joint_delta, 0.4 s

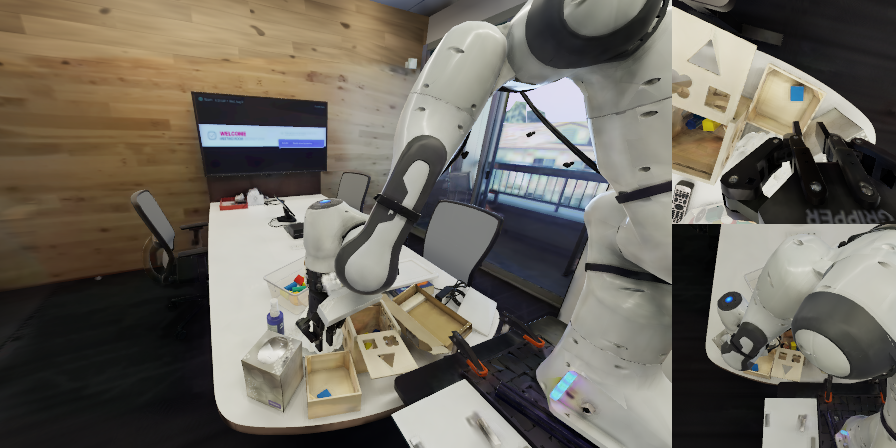R joints 47 25 4 -133 -6 158 44, 318 408 192, -1 -1 -100, -20 98 -1, 25. Camera -106 577 656, 86 -39 -34, -41 -91 2

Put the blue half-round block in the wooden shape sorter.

R404537573467559600404520
